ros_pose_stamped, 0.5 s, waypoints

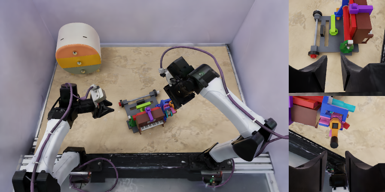R 210 -141 233, 26 16 -95, 58 -82 2, 35. L 217 158 190, 32 -88 -35, -94 -35 1, 26. Camera -162 13 966, 49 -1 -87, -1 -100 0
right_pose: {position: {x: 0.2102, y: -0.1411, z: 0.2334}, orientation: {x: -0.942, y: -0.300, z: -0.148, w: 0.037}}
right_gripper: {position: 0.0351}
left_pose: {position: {x: 0.2169, y: 0.1575, z: 0.1896}, orientation: {x: 0.676, y: -0.467, z: 0.466, w: 0.328}}
left_gripper: {position: 0.0264}

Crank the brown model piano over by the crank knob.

right_pose: {position: {x: 0.2114, y: -0.1358, z: 0.2048}, orientation: {x: -0.931, y: -0.321, z: -0.164, w: 0.053}}
right_gripper: {position: 0.0345}
left_pose: {position: {x: 0.2167, y: 0.1573, z: 0.1898}, orientation: {x: 0.675, y: -0.467, z: 0.466, w: 0.329}}
left_gripper: {position: 0.0275}
